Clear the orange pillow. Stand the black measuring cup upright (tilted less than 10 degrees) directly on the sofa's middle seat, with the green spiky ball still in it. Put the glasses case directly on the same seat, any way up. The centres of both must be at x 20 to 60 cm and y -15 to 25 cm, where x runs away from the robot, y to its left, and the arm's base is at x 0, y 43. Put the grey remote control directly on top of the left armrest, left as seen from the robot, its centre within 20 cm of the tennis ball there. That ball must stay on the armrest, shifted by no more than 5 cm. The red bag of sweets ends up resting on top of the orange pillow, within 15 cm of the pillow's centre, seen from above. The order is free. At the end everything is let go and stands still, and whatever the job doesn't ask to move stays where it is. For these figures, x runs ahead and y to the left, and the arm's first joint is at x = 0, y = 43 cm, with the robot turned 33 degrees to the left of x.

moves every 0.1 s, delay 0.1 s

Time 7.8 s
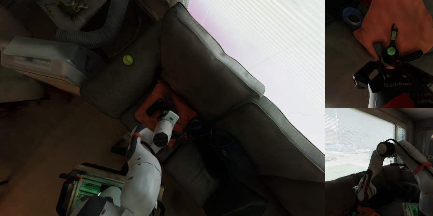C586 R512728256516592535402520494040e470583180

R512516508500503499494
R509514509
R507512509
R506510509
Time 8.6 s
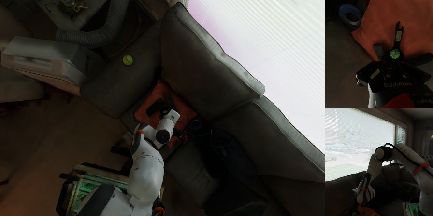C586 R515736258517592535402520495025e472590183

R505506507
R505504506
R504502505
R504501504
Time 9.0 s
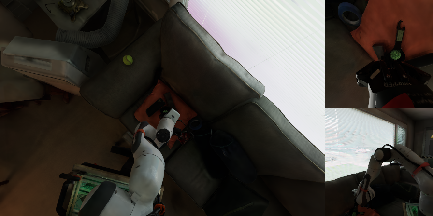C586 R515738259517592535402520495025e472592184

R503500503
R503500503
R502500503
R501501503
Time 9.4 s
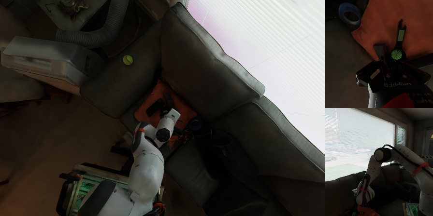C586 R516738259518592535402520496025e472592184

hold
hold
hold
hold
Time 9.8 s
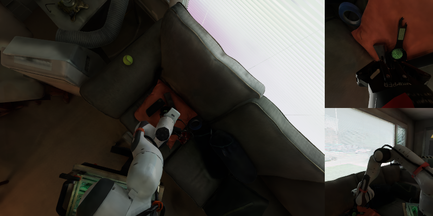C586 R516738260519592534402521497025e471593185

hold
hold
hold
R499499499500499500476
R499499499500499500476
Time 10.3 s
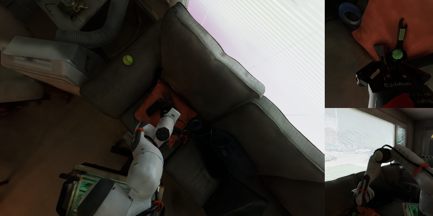C586 R516738260519592534402521497024e471593185

R500499499500499500478
R499499499500499500488
hold
hold
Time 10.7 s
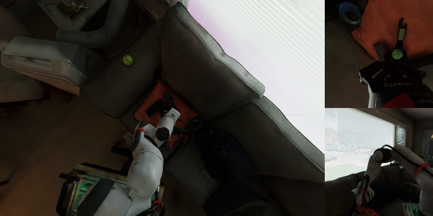C586 R516738260519592534402521496005e471593185

hold
hold
hold
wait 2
R501484496
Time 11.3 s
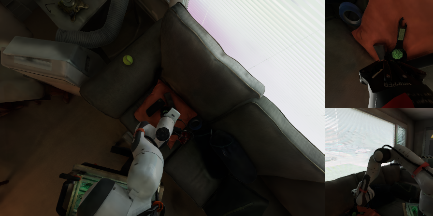C586 R516738260518592534402521496005e471592185

R502469493
R508463481499501501496
R512462469498501502496
R511467461497501503497
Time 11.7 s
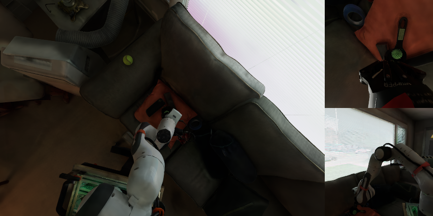C586 R519733259519592535402522497004e472589182

R511480454496502505497
R511491452494503506497
R511499452494503507497
R506500465495502505497
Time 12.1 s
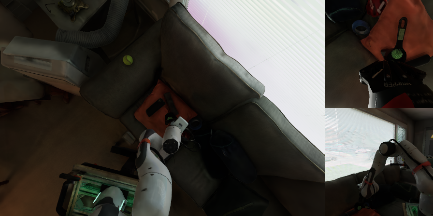C586 R525728246517593532402517502004e476582173

R506501467495502505497
R507502466495503506497
R510502462494503507497
R508500469495502506497
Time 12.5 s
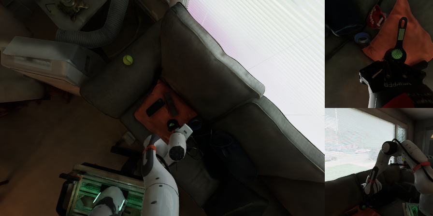C586 R528730236514595528401513506004e480581167

R511500467495503506497
R511501465495503506497
R512503462495504506497
R509501470496502505497
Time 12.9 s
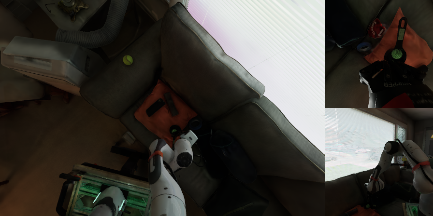C586 R532732225510597524401507510004e483581161

R509503469496502506497
R510505468495503506497
R512507464495504507497
R511505473496503505497
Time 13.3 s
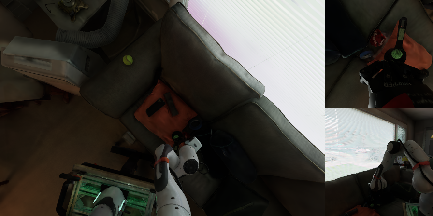C586 R536734213506598520401503515004e486581155

R514508472496503506497
R515511472496503506497
R518514468495504507497
R516514476497503506497
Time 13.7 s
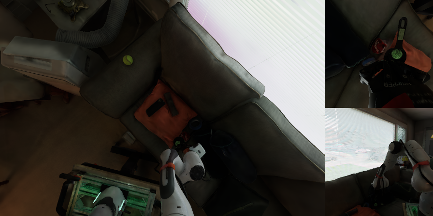C586 R539736201501599515402497521004e488581149

R517517474497503506497
R518519473496504506497
R519522469496504507497
R517518477497503505497
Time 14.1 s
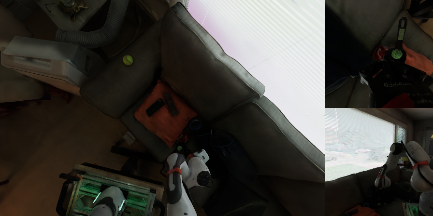C586 R543740190496599512404493526004e491584145

R518520476497504506497
R518521474496504506497
R520523470496505507497
R517519478497504506497
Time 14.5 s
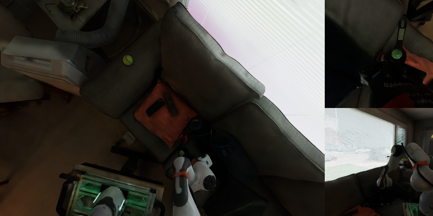C586 R547745180491599508406489531004e494588142

R517521477497504506497
R518522476497504506497
R519525472497504506497
R516521480498503505497
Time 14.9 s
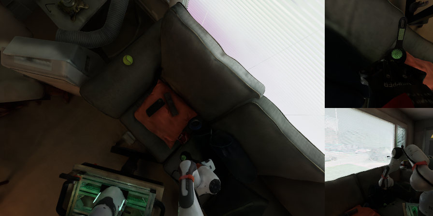C586 R551749171487599505408486536004e496592139

R517524479500502504497
R517527479500501503497
R518531476
R515527482
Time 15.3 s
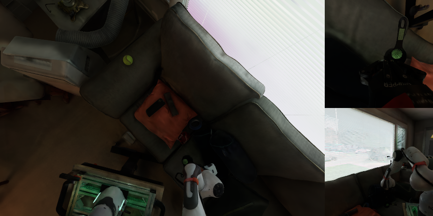C586 R556756161484599503409484539004e499599136

R514532484
R512535488
R511534491
R509532495
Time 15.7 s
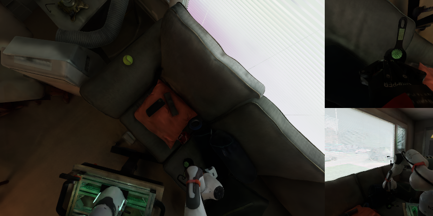C586 R558763154484599503410484540004e502605133

R507529499
R506523503
R505519504
R505516505
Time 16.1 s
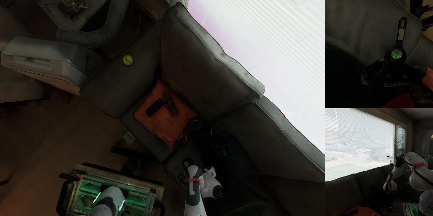C586 R559771152483599503410483540004e503613132

R504514505
R503514505
R502514505
R502514505
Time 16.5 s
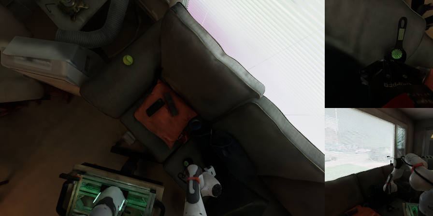C586 R560774152483599503410483540004e503616132

R502514505
R502514505
R502514505
R502511505
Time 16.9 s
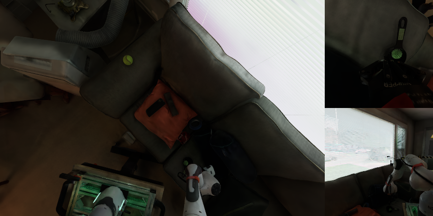C586 R560777152483599504410483540004e504619132

R502509505
R502506505
R502505505
R501504505
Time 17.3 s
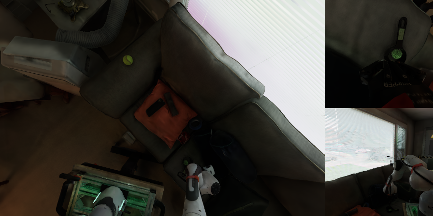C586 R560779152483599504410483540004e504621132

R501504505
R500503504
R500503503
R500502501
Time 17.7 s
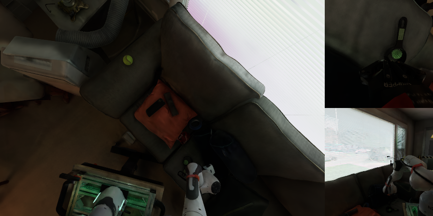C586 R560779152483598503409483539004e504622133

hold
hold
hold
hold
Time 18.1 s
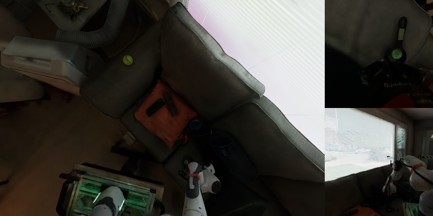C586 R561779153482598503409482539004e504622134

R499501499500500500517
R499501499500500500517
R499501499500500500516
R500500500500500500506
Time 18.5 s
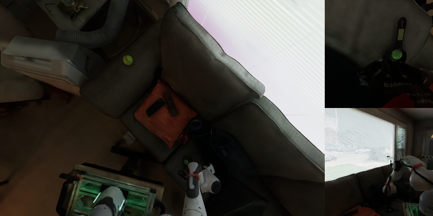C586 R560780153482598503409482539018e504622134

R502498501
R502497501
R502497501
R500497501
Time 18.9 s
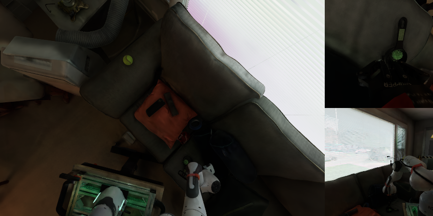C586 R560780152482598503409482539020e504623134

R499498501
R499498501
R499498501
R501483501
R503469501
R498449507500500501507
R489433513500500501507
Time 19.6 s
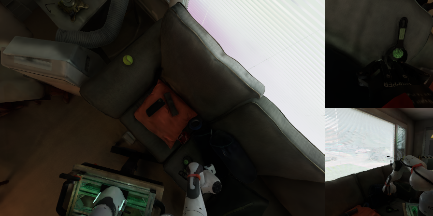C586 R563777153483599503409484539021e503620134

R478424521500501502540
R469421525500501502536
R463422526499502503540
R460424525499502503540
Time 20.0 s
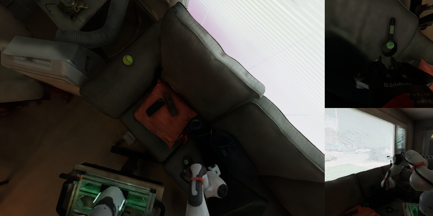C586 R562759160484599504408484537043e501605135

R467445515499503502540
R475465505499503502533
R482482497499503502524
R487493494499503502516
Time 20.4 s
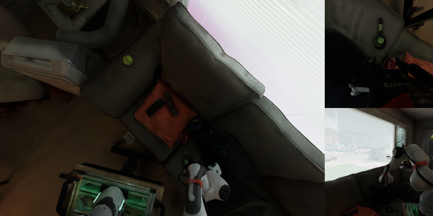C586 R556744166483598504408483536078e496590138

R491497495499503501507
R494497496499503501500
R496496497
R499495498
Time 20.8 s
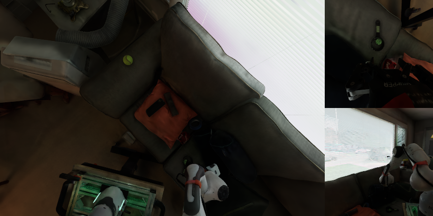C586 R553743166482598504409482538089e495589138

R500496499
R500497500
hold
hold
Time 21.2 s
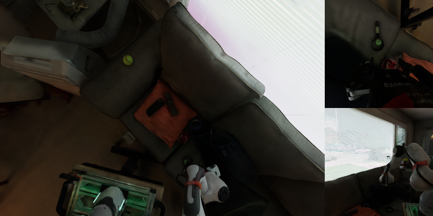C586 R553742165482598504410482539089e495587137

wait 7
R501501502e500502502
R500501508499500500500e500502506
R498500517498501500500e499502512
R495499528496502500500e497502520
R493498539494503500500e495503528
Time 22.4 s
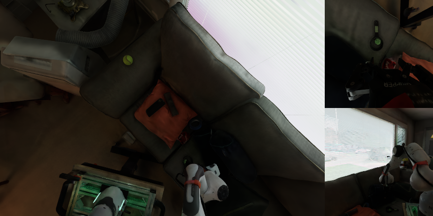C586 R552742168482598503410482540089e494587139

R492497547492503500500e492503536
R490496553490504499500e489504542
R488495558488504497500e486505546
R485494562486505496500e482505549
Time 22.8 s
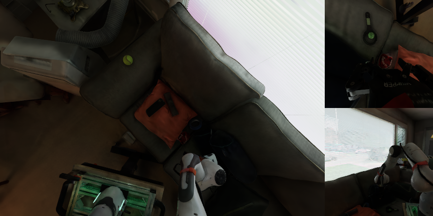C586 R548741183480598498412483545089e492587149

R480494566486505494500e478506551
R477493569485506492500e474507552
R472493571485506490500e470507553
R468492572485507488500e466508553
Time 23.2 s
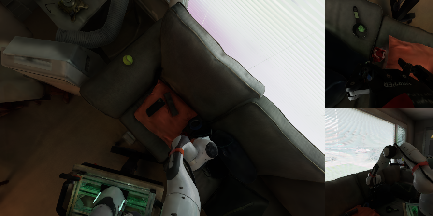C586 R539737206483598487415492552089e485587164

R464491573486507486500e462509551
R460490573488507484500e458509549
R457490571489507483500e455510547
R454489569491508481500e453511543
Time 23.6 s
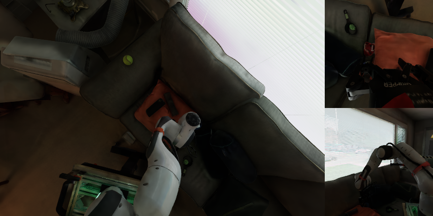C586 R525733231493597476419508558089e473587180

R452489566492508480500e451511540
R450489563494507479500e451512535
R449489559496507479500e451512531
R450489554498506479500e452512527
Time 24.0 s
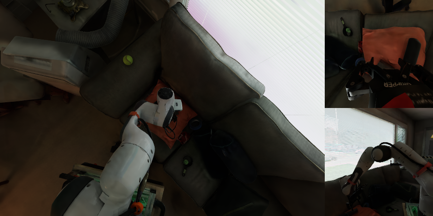C586 R506727253507595469427526564089e458588191

R453489548499506480500e454512523
R456489543501505481500e458512519
R461490538502505483500e462512516
R467492532502504484500e468512513
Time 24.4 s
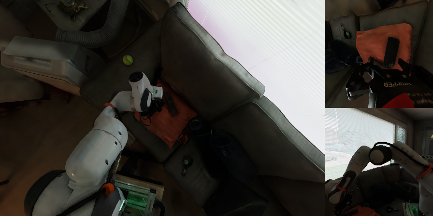C586 R486722268521592468437538568089e444588198

R475495526502503486500e474512510
R483498520502502489500e480512508
R493501514501501491500e488511507
R503503509500500494500e494510505
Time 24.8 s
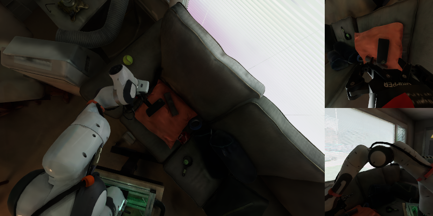C586 R475718276529590469445543572089e435589200

R509504506500500495500
R511505504500499496500
R510506504499499497500
R508506504499499497500
